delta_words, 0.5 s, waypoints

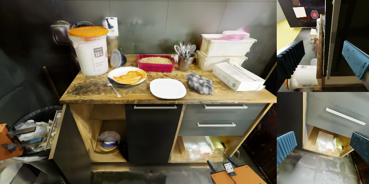R 395 643 323, 0 38 92, 95 -29 12, 88. L -443 483 354, 93 3 36, -2 100 -2, 59. Base. Camera 456, 0 58 81, 100 0 0

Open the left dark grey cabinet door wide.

done
